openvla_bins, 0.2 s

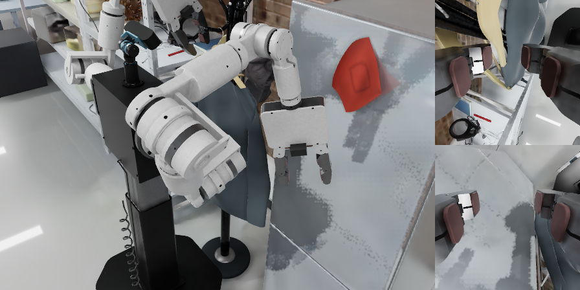R 253 98 1108, 26 69 67, -95 6 31, 101. L -71 -368 1439, 35 63 70, -68 68 -27, 60. Camera 1793, 0 -83 -56

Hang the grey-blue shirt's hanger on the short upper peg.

128 128 128 128 128 128 255 107 133 116 126 129 130 220
